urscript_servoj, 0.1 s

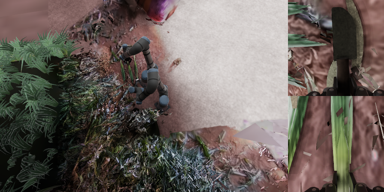R joints -163 -113 -120 -55 102 -147, 52 -632 32, 11 35 -93, 95 -30 0, 22. L joints -123 -111 -136 -12 62 -197, 239 -251 57, -12 -49 -86, 29 81 -50, 22. Camera 555 643 1993, -20 -33 -92, -85 52 0
servoj([-2.8429, -1.9733, -2.0934, -0.9520, 1.7754, -2.5709]) # right
rq_move(190) # right
servoj([-2.1407, -1.9408, -2.3711, -0.2101, 1.0735, -3.4341]) # left
rq_move(191) # left

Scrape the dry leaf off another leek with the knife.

rq_move(255) # right
servoj([-2.0919, -1.8147, -2.3875, -0.3435, 1.0638, -3.3806]) # left
rq_move(255) # left
